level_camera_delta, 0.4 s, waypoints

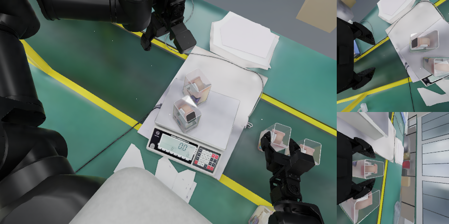R 430 779 203, 32 42 85, 94 0 -35, 76. L -31 611 496, -12 98 18, -86 -1 -52, 84. Camera 884, 0 93 36, 100 0 0

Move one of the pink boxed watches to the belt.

R498491500500500500507 L500500500500500500499
